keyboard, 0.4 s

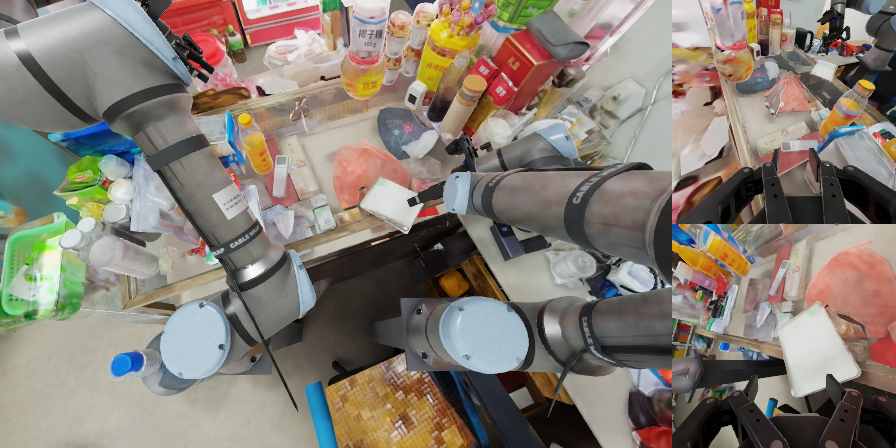R 218 636 321, -65 76 -1, 67 58 46, 88. L -360 547 675, 72 67 -19, -12 -15 -98, 42. Camera 737, 1 93 37, 100 -1 0

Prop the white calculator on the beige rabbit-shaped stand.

R> d10 s12 k4 e9 j4 L> x1
